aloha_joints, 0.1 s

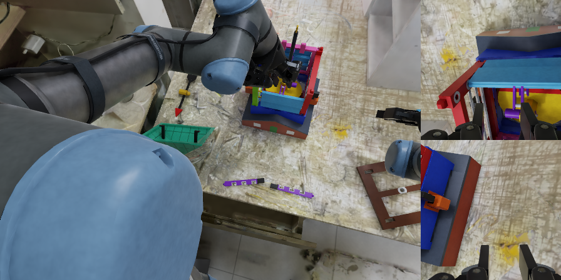R joints -95 -120 -130 7 123 0, 537 -289 160, 43 51 -75, 17 -86 -48, 26. L joints -94 -103 -113 -46 70 -175, 535 -1 260, 11 -35 -93, 21 92 -33, 32. Camera 91 7 885, 36 21 -91, 23 -96 -13
[-1.637, -1.802, -1.969, -0.795, 1.214, -3.051, 0.37, -1.650, -2.087, -2.268, 0.123, 2.141, 0.001, 0.30]

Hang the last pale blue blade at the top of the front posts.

[-1.612, -1.796, -1.972, -0.828, 1.160, -3.001, 0.43, -1.668, -2.084, -2.237, 0.048, 2.138, 0.030, 0.30]
